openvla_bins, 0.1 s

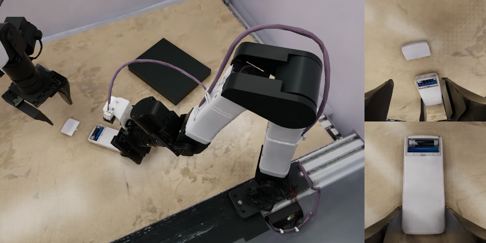R -146 55 799, -78 4 63, 34 -82 47, 54. L -322 -31 777, -1 46 89, 52 -76 40, 70. Camera 731, -1 -52 -86

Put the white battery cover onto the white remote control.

128 128 128 128 128 128 34 127 128 130 127 125 124 199
